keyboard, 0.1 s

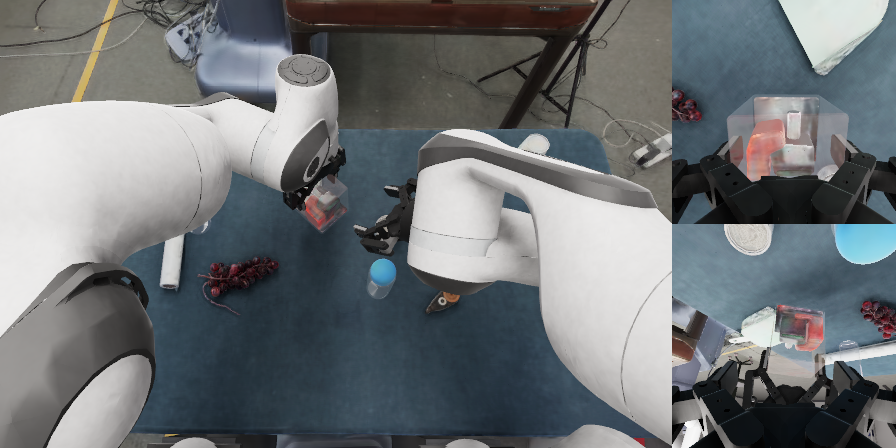R 63 654 324, -55 66 51, -61 9 -79, 85. L -46 722 399, 0 100 0, 69 0 72, 80. Camera 865, -1 91 41, 100 1 0

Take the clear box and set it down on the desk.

R> a2 f2 w1 L> d1 q1 x40
